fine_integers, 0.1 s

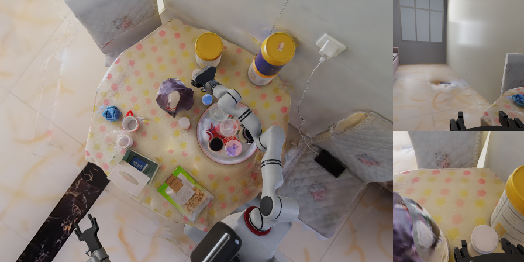R 537 -496 122, 59 -14 -80, -25 -97 -1, 62. L 515 320 213, 92 -28 -28, -28 -96 5, 63. Camera 305 -203 1534, 6 -6 -100, -78 -63 -1
53684,-49614,12163,28899,-3744,9756,6238,51506,31969,21334,23432,-2861,17398,6280

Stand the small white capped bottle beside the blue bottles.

51136,-49476,14848,28830,-3682,9661,6254,51506,31969,21334,23432,-2861,17398,6280
